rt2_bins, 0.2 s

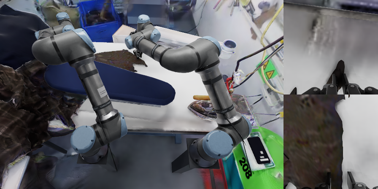R 711 81 19, -10 9 -99, 77 -63 -14, 30. L 700 565 20, -13 -2 -99, 98 17 -14, 12. Camera -187 40 953, 51 1 -86, 3 -100 1

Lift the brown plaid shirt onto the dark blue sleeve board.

0 129 125 132 128 129 128 255 128 128 128 128 128 128 255
